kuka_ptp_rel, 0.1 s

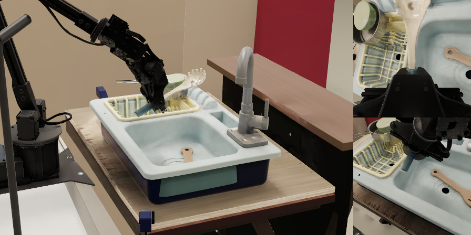R joints -26 -15 47 47 58 -57, 240 -15 137, 41 47 -78, 17 -88 -44, 13. Camera -190 -1068 560, 38 85 -37, 91 -41 1

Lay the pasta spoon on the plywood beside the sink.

PTP_REL {A1 0.53, A2 -0.10, A3 -0.06, A4 -0.08, A5 -0.21, A6 0.13}
GRIP(0.0)
